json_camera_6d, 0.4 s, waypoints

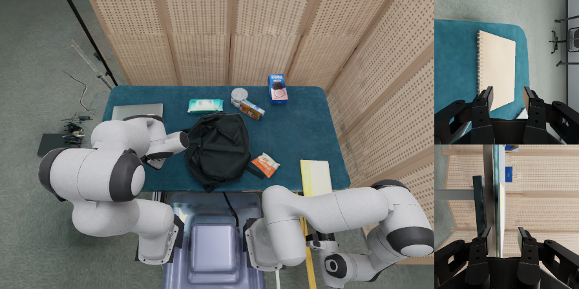R 508 309 1101, 5 -88 47, -1 -47 -88, 36. L -393 63 1102, -79 25 55, -60 -51 -62, 42. Camera 1134, -1 -46 -89
{"right": {"position": [0.508, 0.309, 1.101], "rotation": [-0.999, -0.041, 0.029, -0.006, -0.475, -0.880], "gripper": 0.036}, "left": {"position": [-0.393, 0.063, 1.102], "rotation": [-0.124, 0.824, -0.553, -0.597, -0.507, -0.622], "gripper": 0.042}}

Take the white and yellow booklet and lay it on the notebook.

{"right": {"position": [0.512, 0.313, 1.110], "rotation": [-0.998, -0.062, 0.027, 0.005, -0.470, -0.883], "gripper": 0.036}, "left": {"position": [-0.393, 0.063, 1.102], "rotation": [-0.123, 0.823, -0.554, -0.598, -0.507, -0.621], "gripper": 0.042}}
